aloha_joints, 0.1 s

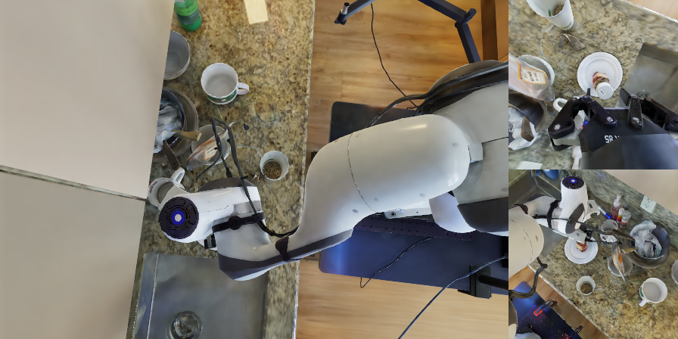R joints 6 12 10 -121 -3 131 1, 542 155 332, -3 -1 -100, -27 96 0, 70. Camera 431 149 1181, 1 -16 -99, -99 -10 0
[0.103, 0.216, 0.178, -2.106, -0.051, 2.284, 0.015, 0.79]

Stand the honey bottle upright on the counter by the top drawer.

[0.102, 0.235, 0.176, -2.126, -0.054, 2.349, 0.024, 0.79]
